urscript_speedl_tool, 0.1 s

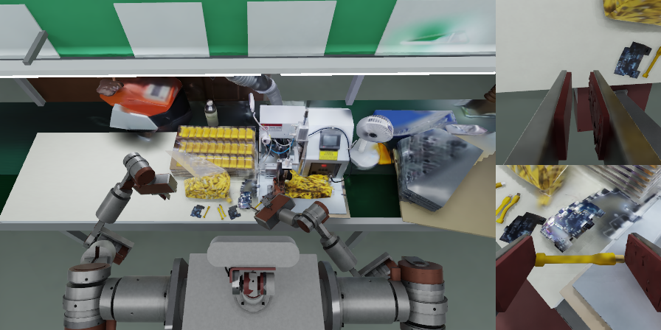R 29 1221 526, -52 65 55, 72 -1 69, 65. L -368 1170 541, 14 99 0, 99 -14 0, 11. Camera 1302, -1 86 51, 100 2 0

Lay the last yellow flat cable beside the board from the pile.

speedl(in_tool([0.137, -0.194, 0.188, 0.71, -0.01, -0.63]), a=5) # right
rq_move(88) # right
speedl(in_tool([0.000, 0.000, 0.000, 0.00, 0.00, 0.00]), a=5) # left
rq_move(223) # left
